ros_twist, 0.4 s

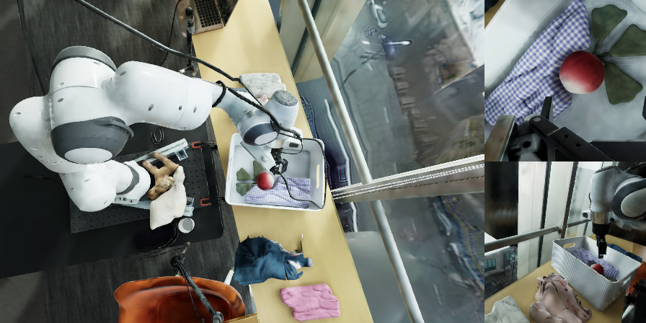R 561 -23 179, -10 -34 -93, -52 82 -25, 89. Camera 439 -178 1075, 3 20 -98, 99 -14 0

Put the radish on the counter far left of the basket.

twist: {linear: {x: 0.008, y: -0.031, z: -0.068}, angular: {x: -0.30, y: -0.23, z: -0.71}}
gripper: {position: 0.089}
